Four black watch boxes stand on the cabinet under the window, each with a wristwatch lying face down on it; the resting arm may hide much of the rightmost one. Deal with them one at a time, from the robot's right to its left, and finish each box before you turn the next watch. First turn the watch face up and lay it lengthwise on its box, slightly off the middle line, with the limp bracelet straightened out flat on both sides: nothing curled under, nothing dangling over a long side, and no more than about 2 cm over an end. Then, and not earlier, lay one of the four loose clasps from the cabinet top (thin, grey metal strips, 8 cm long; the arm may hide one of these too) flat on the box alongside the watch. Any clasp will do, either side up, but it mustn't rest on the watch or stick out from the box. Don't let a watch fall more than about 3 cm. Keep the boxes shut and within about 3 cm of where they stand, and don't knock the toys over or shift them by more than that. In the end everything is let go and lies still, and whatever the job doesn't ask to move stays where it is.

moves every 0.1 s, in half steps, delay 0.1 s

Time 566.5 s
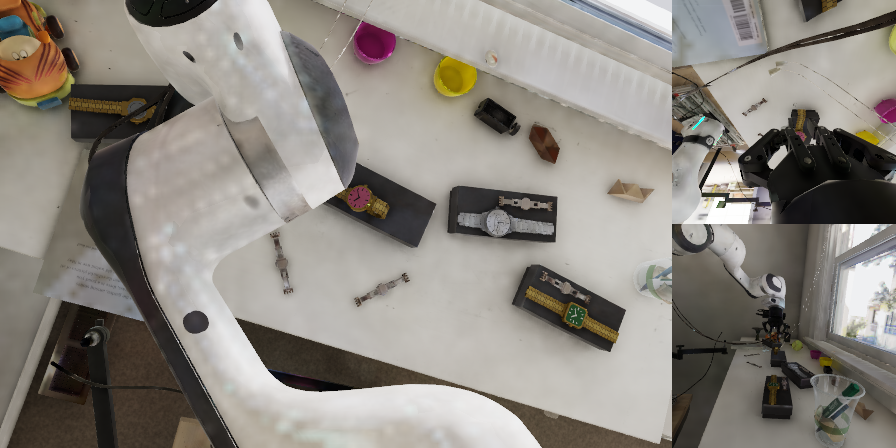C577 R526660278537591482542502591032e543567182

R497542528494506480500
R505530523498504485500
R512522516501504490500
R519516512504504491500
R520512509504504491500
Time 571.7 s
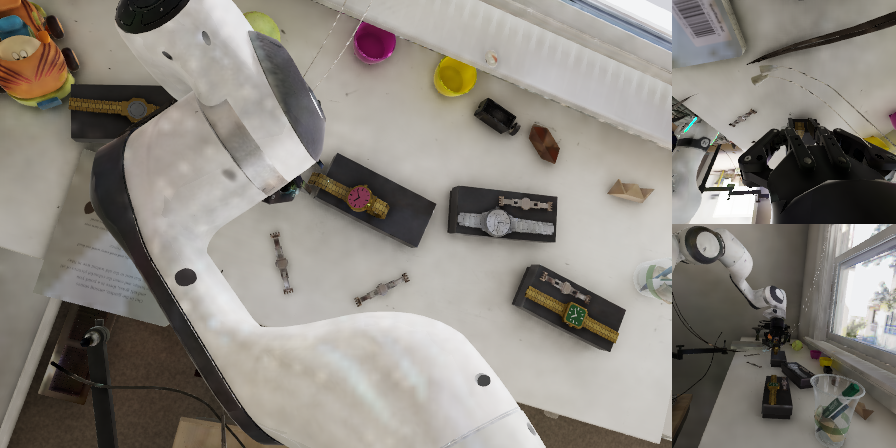C577 R530671280545587478544500590031e542572190

R497504499500500500471
R497504499500500500481
R497504499500500500484
R497502499500500500484
R497502499500502500484
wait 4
R497496499
R497490499
R507468496507500515490
R516448492514500529490
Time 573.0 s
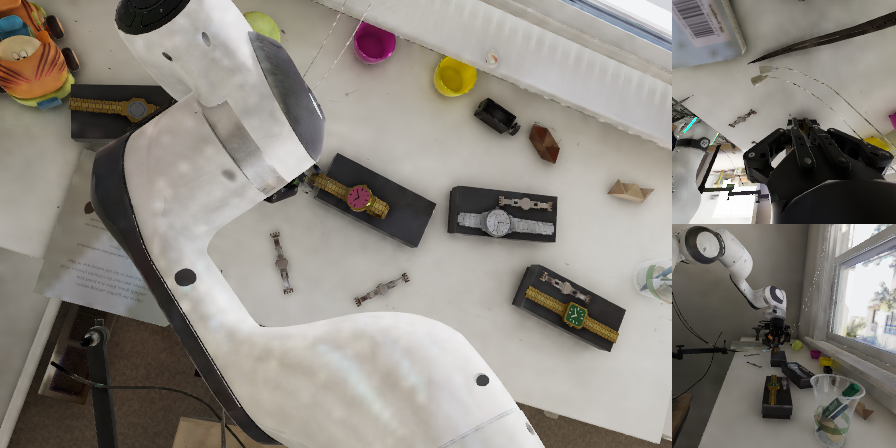C577 R529671280545587478544500590016e542571189

R526426486520500542490
R542410476522498545490
R548406467524498546490
R545408462524498546490
R543414459526498545490
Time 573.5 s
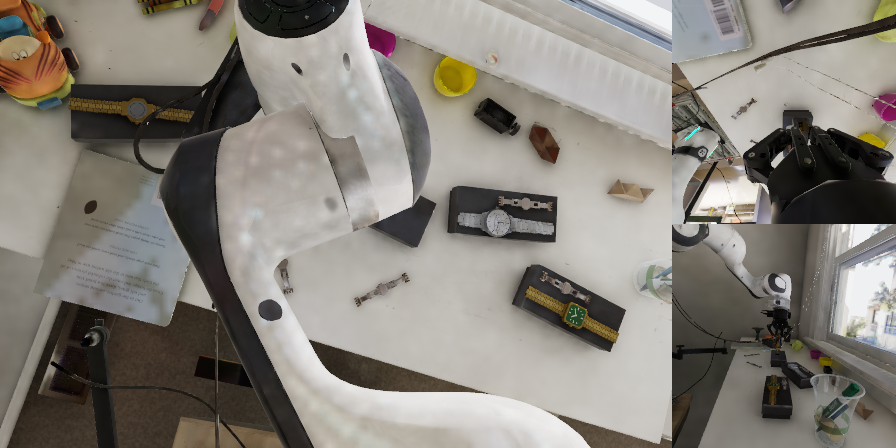C577 R533660281520597488545501589016e547564176

R542418457526498545490
R553424452526496545490
R563430446525496543490
R574448441521498537490
R580464440518498529490
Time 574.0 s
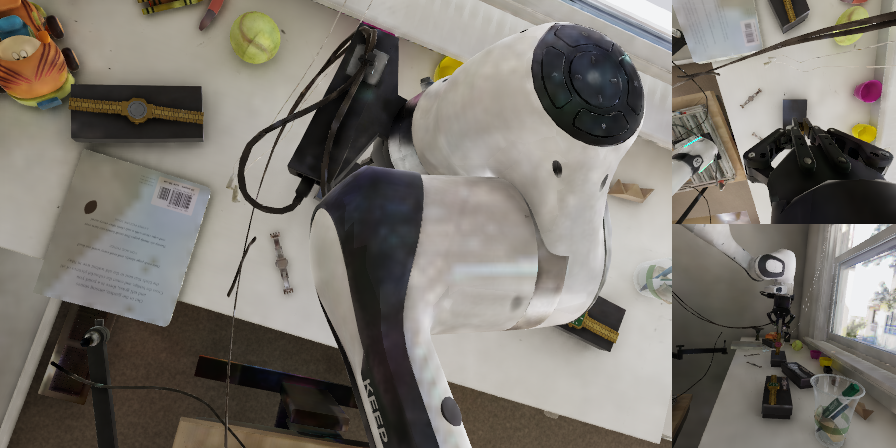C577 R543645276490599503545501590016e550558156

R561480450512498519490
R557486452511496517490
R558488454510496515490
R549488462509498514490
R557486459509498514490
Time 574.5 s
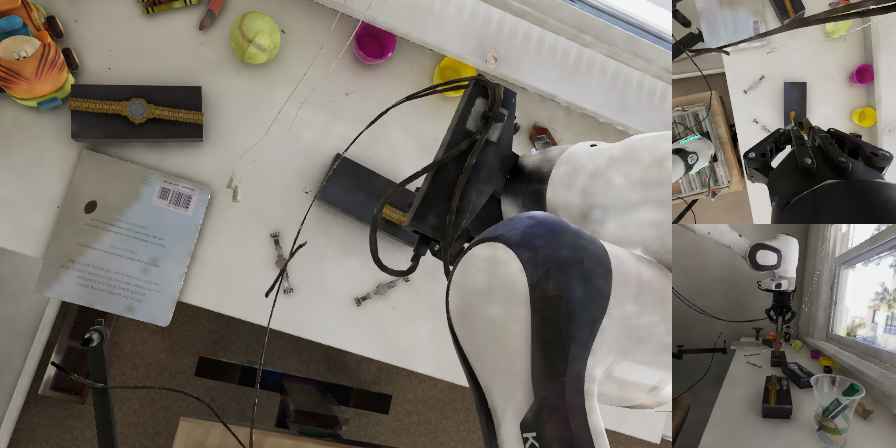C577 R557642268477597510544501590016e552556145

R555484460509498514490
R551484461509498514490
R534484467506496510490
R525484468504496510490
R517486470503496508490
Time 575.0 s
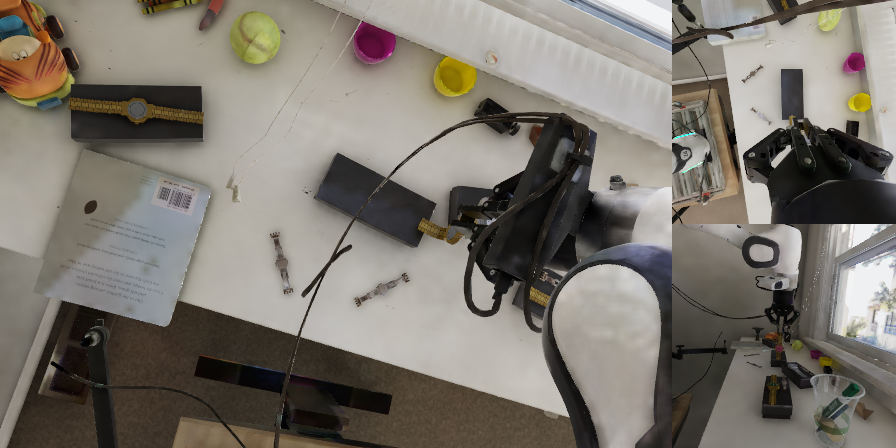C577 R568641264470594516545499589016e553556140

R514486470501496509490
R515486472501496509490
R513486473500496507490
R510486475500496507490
R507486474500496507490
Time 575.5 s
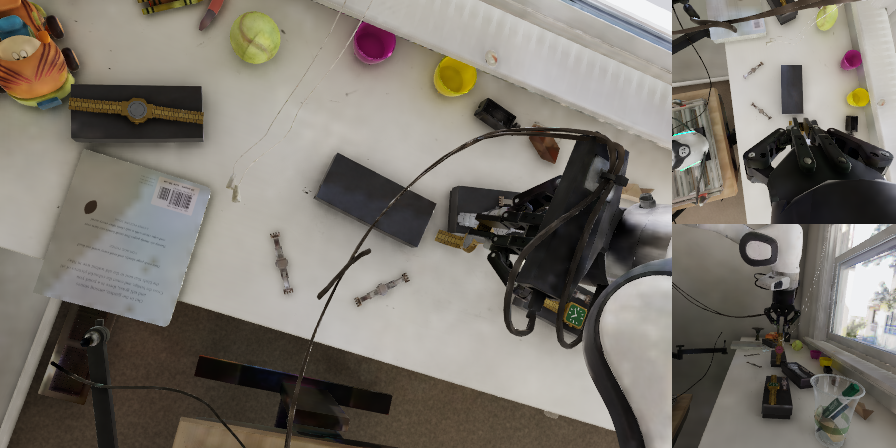C577 R573641262467593518545499589016e553557139

R506484475500496507490
R504484476502496506490
R501486478
R495486482
R492488484
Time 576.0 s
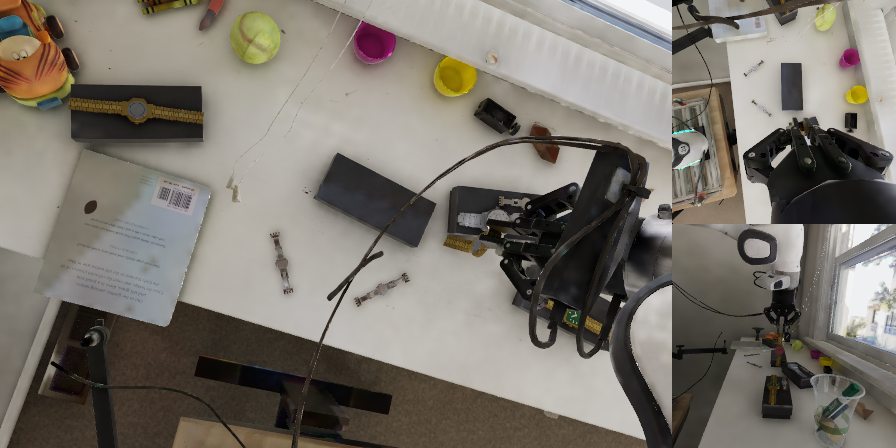C577 R576640260465592519545499589016e554557138

R490488485
R490488485
R490488485
R493488488
R495492492
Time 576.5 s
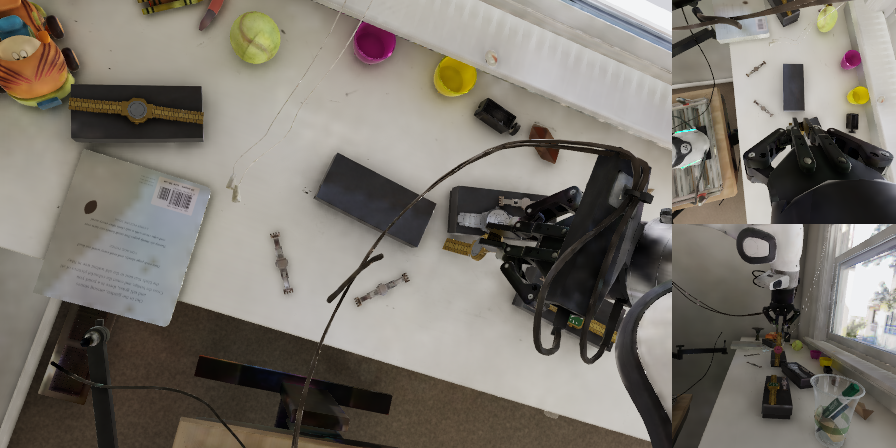C577 R575639259463591518544499590016e554557137

R495496496
hold
hold
hold
hold
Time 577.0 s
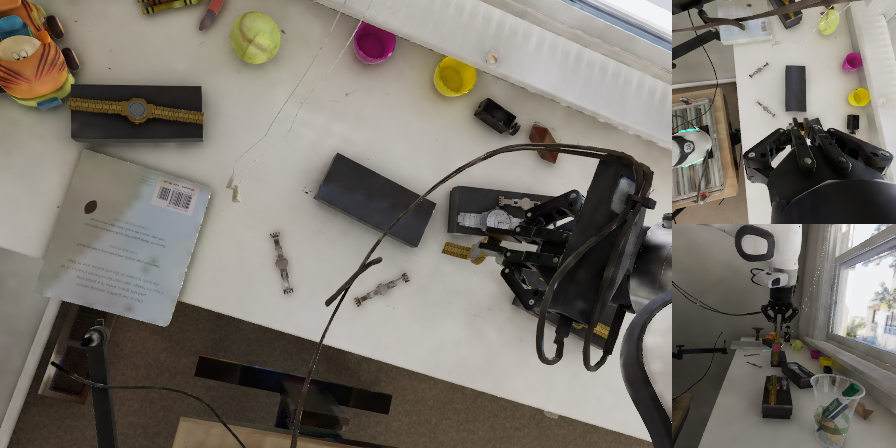C577 R575638258463591518543500590016e553557136

R504502502
R502500503
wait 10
R477504517
R453506530
R433506540
R423506546
R428500543
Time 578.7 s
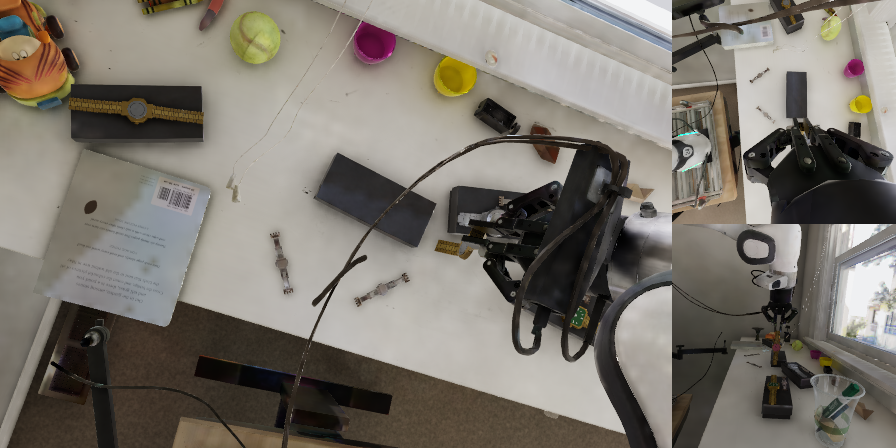C577 R568639261462591518542500591016e552557137

R437492540
R450482534
R458476531499506498490
R463486531499506498490
R463498528
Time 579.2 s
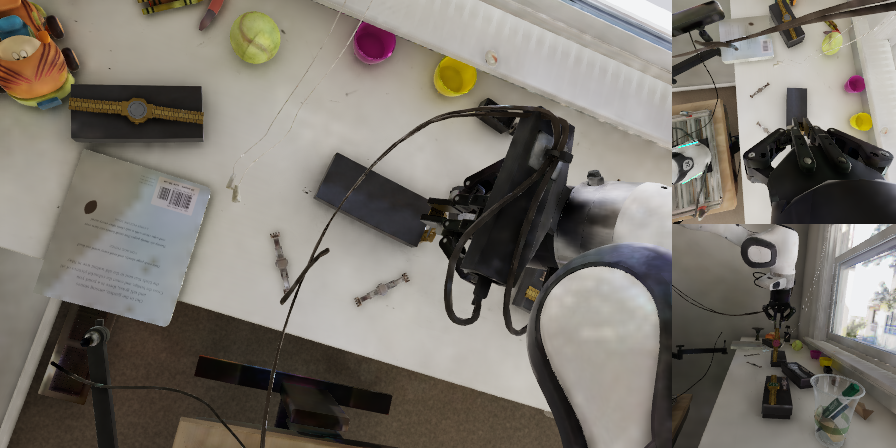C577 R557637266463591517542500591016e552556139

R467520526
R469536526
R467546526
R464552525
R457552525
